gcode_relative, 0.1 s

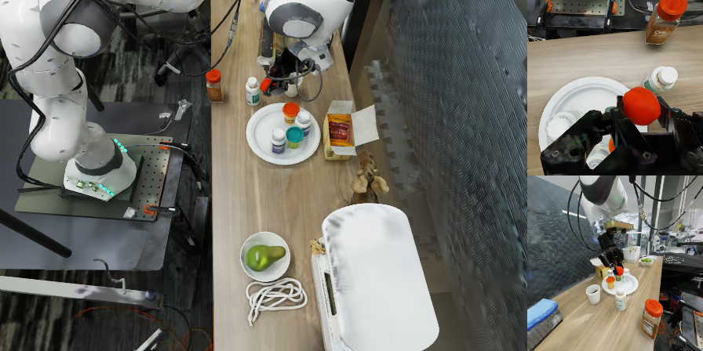R 476 199 137, -44 -1 -90, -6 100 2, 38. Camera 537 -473 931, -5 45 -89, 99 11 0

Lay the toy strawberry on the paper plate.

G91 G1 X0.4 Y-0.2 Z-10.9 A0.0 B0.0 C0.0 S0.0
